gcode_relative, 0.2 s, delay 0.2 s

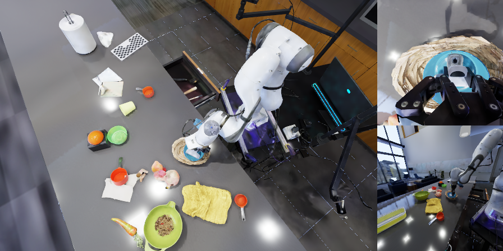R 404 156 57, 14 -11 -98, -75 64 -18, 32. Camera 537 491 1119, -11 -42 -90, -97 26 0

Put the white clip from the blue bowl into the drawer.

G91 G1 X-0.9 Y-2.0 Z34.5 A-0.1 B0.0 C-0.1 S0.3
